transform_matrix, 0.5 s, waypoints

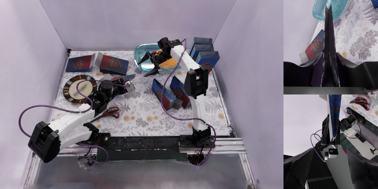R 349 24 232, -29 87 -40, -48 -49 -73, 74. L 291 144 179, 81 -49 -32, -55 -45 -70, 29. Camera -220 27 942, 49 0 -87, 2 -100 1
right matrix: 0.826 -0.485 -0.286 0.349 0.016 -0.488 0.873 0.024 -0.563 -0.726 -0.396 0.232; gripper: 0.074
left matrix: -0.197 -0.555 0.808 0.291 -0.743 -0.453 -0.492 0.144 0.639 -0.698 -0.323 0.179; gripper: 0.029

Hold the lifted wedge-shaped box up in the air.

right matrix: 0.817 -0.491 -0.303 0.344 0.036 -0.480 0.876 0.027 -0.576 -0.727 -0.374 0.240; gripper: 0.073
left matrix: -0.263 -0.499 0.826 0.293 -0.706 -0.484 -0.517 0.142 0.657 -0.719 -0.225 0.199; gripper: 0.000
